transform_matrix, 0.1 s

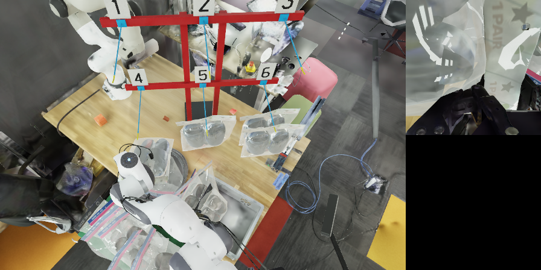R 725 392 186, 18 20 -96, -92 38 -9, 47. Camera 190 140 1439, 49 -12 -86, -22 -98 1
matrix: -0.349 -0.920 0.177 0.725 -0.903 0.381 0.197 0.392 -0.249 -0.091 -0.964 0.186; gripper: 0.047

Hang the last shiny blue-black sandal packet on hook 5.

matrix: -0.121 -0.985 0.120 0.701 -0.987 0.132 0.092 0.359 -0.107 -0.108 -0.988 0.200; gripper: 0.007
